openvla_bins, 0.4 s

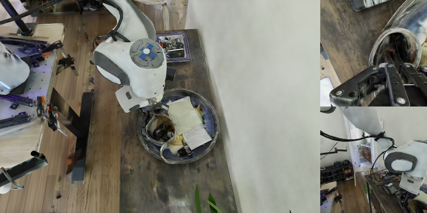R -38 21 734, -4 38 93, 96 27 -7, 8. Camera 700, 0 -45 -89

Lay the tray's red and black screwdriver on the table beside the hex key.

125 107 98 129 128 128 1
